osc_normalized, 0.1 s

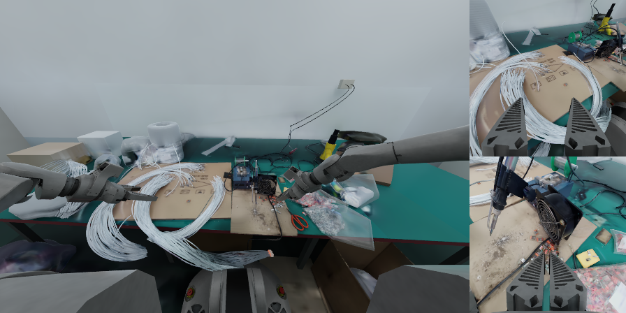R 398 -239 46, 39 34 -85, 71 -70 5, 11. L 333 419 144, 61 -36 -71, -50 -87 0, 119. Base. Camera -129 24 586, 88 -2 -47, -2 -100 1

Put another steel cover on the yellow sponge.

[-0.069, 0.048, -0.001, 0.030, -0.019, -0.057, 0.82, 0.000, 0.000, 0.000, 0.000, 0.000, 0.000, -0.99, 0.000, 0.000, 0.000]
